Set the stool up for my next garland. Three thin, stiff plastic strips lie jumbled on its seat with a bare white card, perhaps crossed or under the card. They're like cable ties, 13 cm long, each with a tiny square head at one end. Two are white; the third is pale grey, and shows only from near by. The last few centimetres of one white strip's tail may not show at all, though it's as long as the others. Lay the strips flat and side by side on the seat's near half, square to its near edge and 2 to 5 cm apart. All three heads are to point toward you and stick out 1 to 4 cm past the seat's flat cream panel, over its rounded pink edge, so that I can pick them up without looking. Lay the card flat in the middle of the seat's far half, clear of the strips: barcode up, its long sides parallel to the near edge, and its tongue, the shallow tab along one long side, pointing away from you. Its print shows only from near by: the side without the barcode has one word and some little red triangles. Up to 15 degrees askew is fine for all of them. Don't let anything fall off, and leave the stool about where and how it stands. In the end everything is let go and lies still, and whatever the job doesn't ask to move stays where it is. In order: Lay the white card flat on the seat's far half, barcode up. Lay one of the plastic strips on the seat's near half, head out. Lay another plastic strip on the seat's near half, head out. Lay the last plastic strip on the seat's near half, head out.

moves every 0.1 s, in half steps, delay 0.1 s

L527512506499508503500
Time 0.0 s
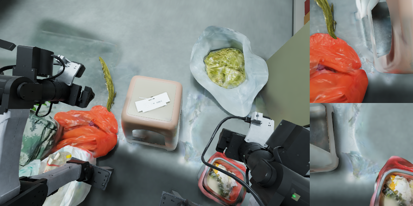C567 R570625274514588545596500471094 L439629316515589542595499468094

L554524512496516506500
L571534517494522508500
L572540521495520510495
L571538519495520510495
L571536519495520510500
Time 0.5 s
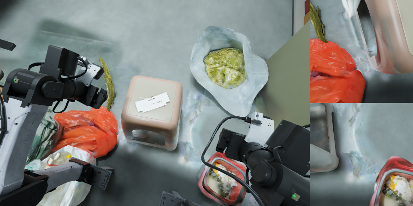C567 R570625274514588545596500471094 L452635317518591536589501454091

L572536521495520510500
L572534523497520509500
L572528523499520509500
L575522524502522506495
L579516529503522503494
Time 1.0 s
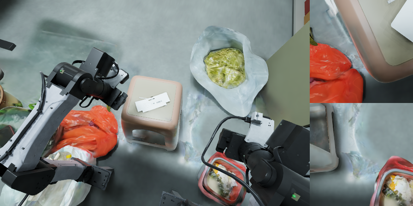C567 R570625274514588545596500471094 L467645319516595526579503439089

L579514529503524503500
L581514529503526503500
L582516528503528503500
L584516528503530503500
L585516530503530501495
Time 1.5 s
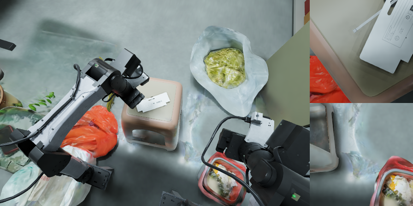C567 R570625274514588545596500471094 L482652323516597520569503428084

L586518527503530501495
L586518525502530499500
L587520523502532499500
L584520521500532500500
L581520516497532499500
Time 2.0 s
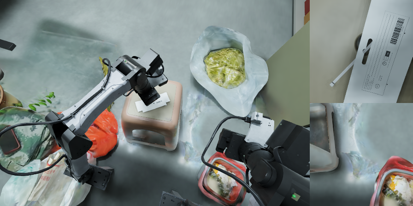C567 R570625274514588545596500471094 L498659328516597516555505417080

L562512512499526496500
L555506508498522494500
L551502507500520494500
L552502506500520494500
L547506502499518496500
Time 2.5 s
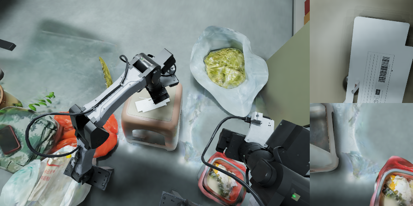C567 R570625274514588545596500471094 L508663331517598512544504410080

L542506501499516496500
L537502503498514494500
L534500502498512494500
L532500502498512494500
L534502500500512494500
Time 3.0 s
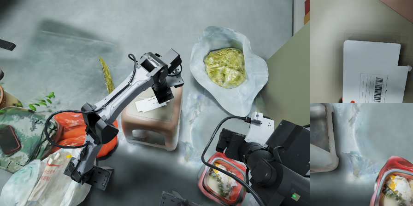C567 R570625274514588545596500471094 L513665332516598510539503408080

L532504500500512494500
L527500498498510494500
L520498498498508494500
L518498498500508494500
L516496497500506494500
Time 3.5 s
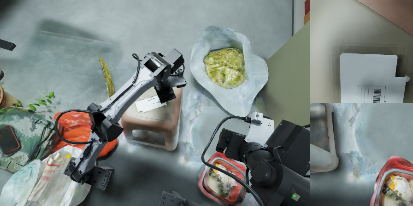C567 R570625274514588545596500471094 L516666332517598509536502407080

L516496497500506494500
L516496497500506494500
L514496498501506496500
L510498499
L506498500
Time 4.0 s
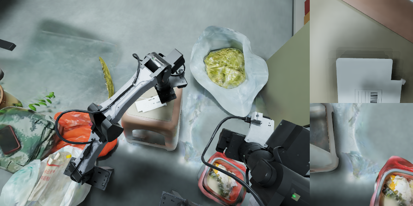C567 R570625274514588545596500471094 L517665332519598509534502406080

hold
hold
hold
hold
hold
hold
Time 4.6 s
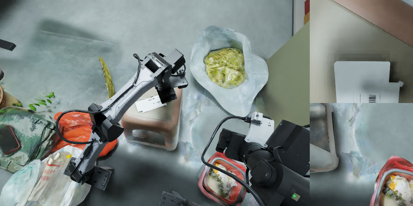C567 R570625274514588545596500471094 L518666332519598508533501406080

hold
L500506500
L502512499498498501500
L496516495495498504500
L493520492494498506500
L495526491494498506500
L495524491494498506500
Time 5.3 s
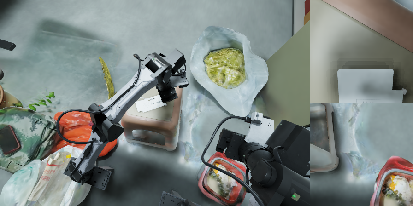C567 R570625274514588545596500471094 L519666333521597510533502406080

L495528491494498506500
L495530491494496506500
L493532492492496507500
L493530490492496507500
L493530492494496506500
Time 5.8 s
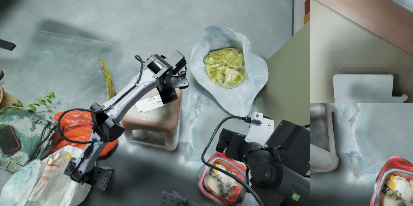C567 R570625274514588545596500471094 L519669332520598509533502405080

L493530492494496506500
L493530490492496509500
L493528490494496506500
L493528492494496506500
L491528492494494506500
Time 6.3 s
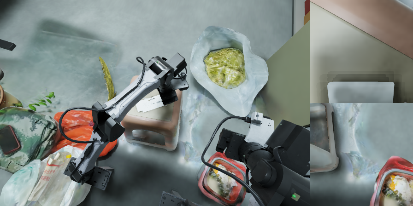C567 R570625274514588545596500471094 L520672332518598507532501405080

L493526492494494506500
L491528490494494506500
L491532490494496506500
L491532490494496506500
L491524490496496506500
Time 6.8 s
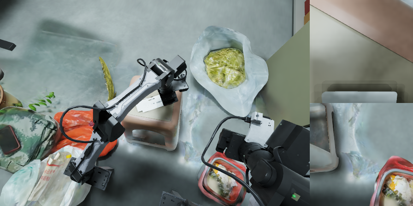C567 R570625274514588545596500471094 L520676332518598506533500405080

L491522490496496506500
L490524488496496506500
L489520491497496503500
L489518491497494503500
L487518492497494505500
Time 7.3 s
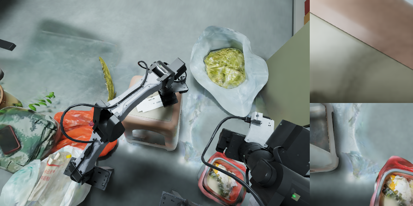C567 R570625274514588545596500471094 L520679332517598506532500405080

L500500500500500500500
hold
hold
hold
L499504498
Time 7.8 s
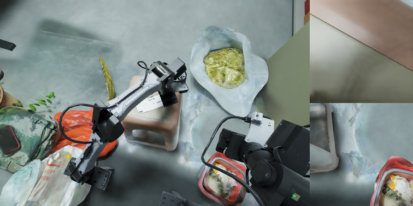C567 R570625274514588545596500471094 L520679332518598506532500405080

L499506498
L497506499500500500495
L497506499500500500495
L494506496499500503492
L491508492497500503492
L491508492497500503492
L491506492497500503492
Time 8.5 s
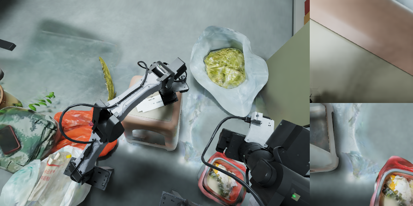C567 R570625274514588545596500471094 L521679333519598507532501405067

L492506494497500503492
L491504499499498504492
L491504499501498504492
L492504501501498504492
L491504499499498504492
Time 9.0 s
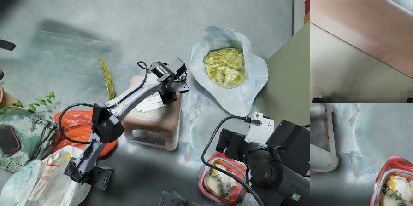C567 R570625274514588545596500471094 L521679332520598506532499405052

L494504500499498504492
L496504499499498504492
L496502501501498502495
L496502501501500502495
L496486501501500502506
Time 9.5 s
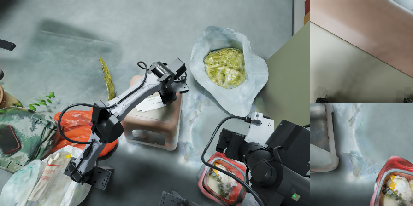C567 R569625274514588545596500471094 L521679332520598506532499405049

L496468501
L504444507505500496500
L518422515514500485500
L518436515512500486500
L514456510509500489500
